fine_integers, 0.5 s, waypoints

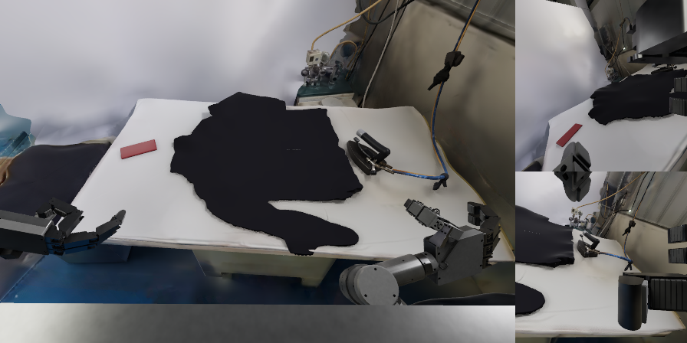R 361 -430 256, 94 -1 -34, 12 94 30, 124, tips -60 -28 152, -103 -170 146, -79 -190 142, -6 -90 64. L 371 434 266, 94 2 -33, 2 -100 -1, 129, tips -62 47 147, -95 192 126, -74 219 119, -11 105 32. Base. Camera 58 -1 775, 64 0 -77, 0 -100 0
36077,-42956,25631,3247,18999,2166,12400,-6045,-2842,15192,-10285,-16968,14615,-7867,-19028,14206,-552,-8986,6378,37065,43408,26573,-25530,-139,-18022,12900,-6171,4705,14668,-9465,19183,12610,-7365,21882,11923,-1099,10467,3226,0,0,0

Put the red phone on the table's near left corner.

36077,-42956,25631,3247,18999,2166,12400,-6045,-2842,15192,-10285,-16968,14615,-7867,-19028,14206,-552,-8986,6378,37065,43408,26573,-25530,-139,-18022,12900,-6171,4705,14668,-9397,19078,12646,-7270,21736,12002,-1099,10467,3226,886,270,-94
